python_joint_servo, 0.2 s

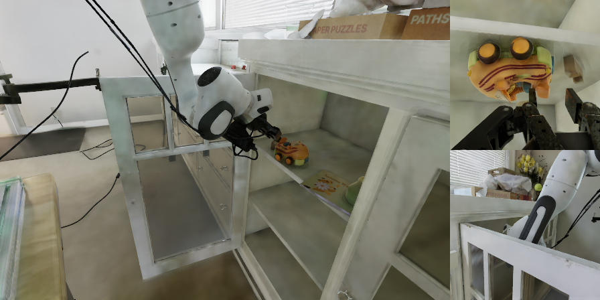R joints 16 56 -5 -105 18 211 -2, 759 89 79, 76 -3 -65, 4 100 0, 38. Camera 198 -372 377, 54 71 -45, 80 -59 2
arm.servo_j([0.282, 0.980, -0.094, -1.827, 0.315, 3.689, -0.036])
arm.gripper.move(0.038)

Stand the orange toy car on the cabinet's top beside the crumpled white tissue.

arm.servo_j([0.294, 1.066, -0.122, -1.713, 0.326, 3.676, -0.024])
